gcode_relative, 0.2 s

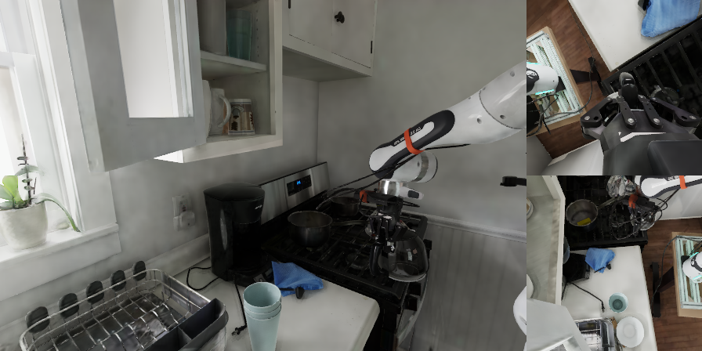R 390 -186 141, -5 24 -97, 92 -37 -14, 26. Camera 86 616 566, 72 -65 -22, -67 -74 -2

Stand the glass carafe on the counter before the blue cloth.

G91 G1 X-14.4 Y18.8 Z20.0 A0.7 B-0.1 C7.3 S0.4
